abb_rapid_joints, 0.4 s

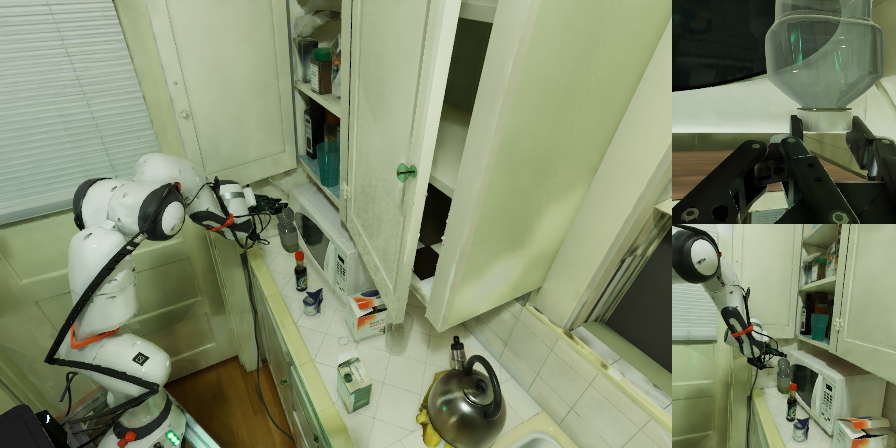R joints 15 14 7 -115 -119 146 132, 712 211 256, 92 -15 -35, 16 99 -1, 39. Camera -77 -654 1006, 64 49 -59, 61 -79 1
MoveAbsJ [14.9,14.4,7.1,-115.2,-118.6,145.5,131.6], vmax, fine, tool0;
g_MoveTo 38.7;

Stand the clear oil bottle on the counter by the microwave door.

MoveAbsJ [15.2,18.8,7.7,-112.9,-123.5,144.9,136.1], vmax, fine, tool0;
g_MoveTo 0.1;
